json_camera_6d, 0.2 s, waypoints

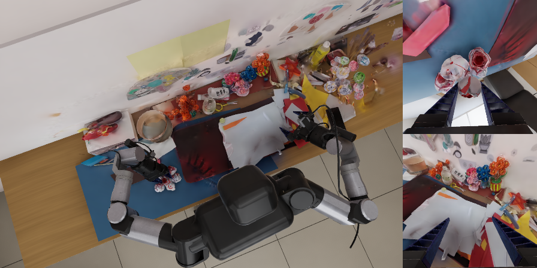R 421 -67 1350, -59 -45 67, 67 -74 10, 103. L -175 232 1411, 49 45 74, 85 -44 -29, 51. Camera 1488, 0 -17 -99
{"right": {"position": [0.421, -0.067, 1.350], "rotation": [-0.454, -0.504, -0.735, 0.666, -0.740, 0.096], "gripper": 0.103}, "left": {"position": [-0.175, 0.232, 1.411], "rotation": [-0.196, -0.775, 0.601, 0.847, -0.442, -0.295], "gripper": 0.051}}

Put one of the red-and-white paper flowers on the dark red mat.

{"right": {"position": [0.421, -0.067, 1.350], "rotation": [-0.454, -0.504, -0.735, 0.666, -0.740, 0.096], "gripper": 0.103}, "left": {"position": [-0.178, 0.223, 1.394], "rotation": [-0.197, -0.776, 0.599, 0.848, -0.442, -0.294], "gripper": 0.050}}
